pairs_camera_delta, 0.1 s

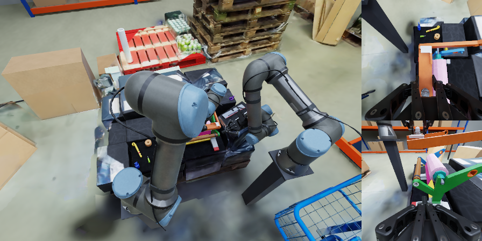R 292 78 1213, -84 46 29, -22 -78 59, 0. L 92 48 1066, -31 63 71, -23 -78 59, 37. Camera 1146, -1 -61 -79

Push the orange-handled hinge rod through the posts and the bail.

R: position x=+0 y=+0 z=+0 rotation rx=+0.0 ry=+0.0 rz=+0.1 | L: position x=+1 y=+2 z=+2 rotation rx=-0.1 ry=+0.0 rz=+0.0 grip=-37
